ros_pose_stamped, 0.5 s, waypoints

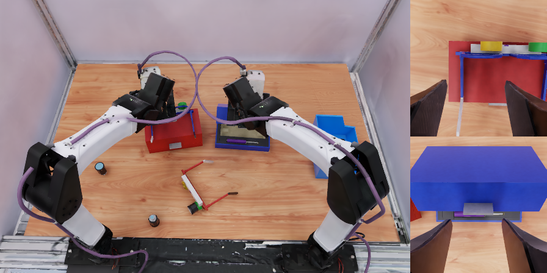R 371 -104 158, 71 -4 -70, -7 -100 -1, 61. L 380 171 157, 70 14 -70, 19 -98 -1, 69. Camera -184 -10 942, 53 3 -85, 3 -100 -2
right_pose: {position: {x: 0.3707, y: -0.1038, z: 0.1582}, orientation: {x: 0.922, y: -0.032, z: 0.385, w: 0.010}}
right_gripper: {position: 0.0613}
left_pose: {position: {x: 0.3795, y: 0.1709, z: 0.1567}, orientation: {x: -0.919, y: -0.084, z: -0.383, w: 0.043}}
left_gripper: {position: 0.0688}

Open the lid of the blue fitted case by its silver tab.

right_pose: {position: {x: 0.3824, y: -0.0984, z: 0.1476}, orientation: {x: 0.919, y: -0.029, z: 0.394, w: -0.003}}
right_gripper: {position: 0.0621}
left_pose: {position: {x: 0.3795, y: 0.1709, z: 0.1567}, orientation: {x: -0.919, y: -0.084, z: -0.383, w: 0.044}}
left_gripper: {position: 0.0681}
